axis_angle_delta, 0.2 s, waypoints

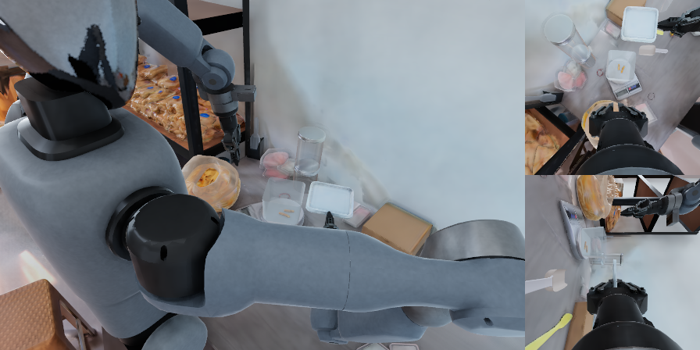R 482 -140 167, 81 59 1, 0 -1 100, 10. L 442 179 210, 13 -7 -99, -81 -58 -7, 15. Camera -121 -455 787, 59 55 -60, 69 -72 1

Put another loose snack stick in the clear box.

right position: 0.0 0.0 0.0; rotation: -0.79 -0.07 0.61 0.2; gripper: 0.0
left position: -2.4 5.9 0.3; rotation: 0.08 0.05 1.00 11.5; gripper: 1.5
